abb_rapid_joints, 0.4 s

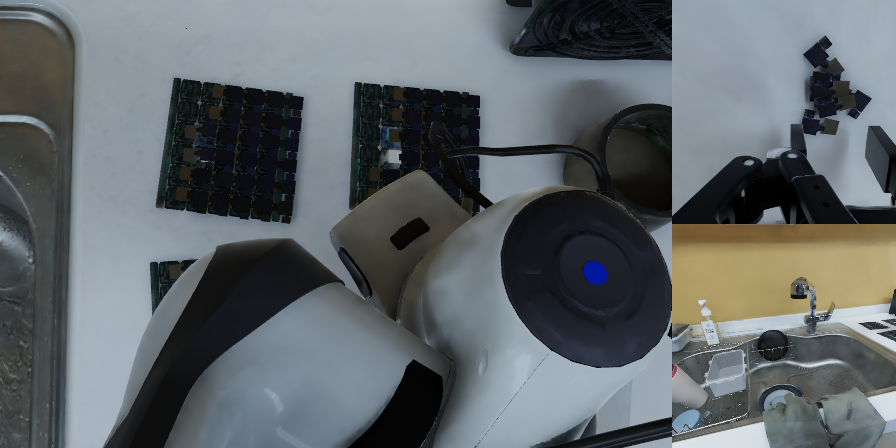R joints -33 21 -1 -113 2 133 -115, 509 -337 34, 0 1 -100, -98 20 0, 41. Camera 453 -208 699, 23 -13 -97, -3 -99 12
MoveAbsJ [-32.9,20.9,-0.8,-112.7,2.4,133.3,-114.7], vmax, fine, tool0;
g_MoveTo 40.5;

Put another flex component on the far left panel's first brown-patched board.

MoveAbsJ [-33.6,21.3,-0.6,-112.2,1.6,133.3,-117.8], vmax, fine, tool0;
g_MoveTo 40.3;
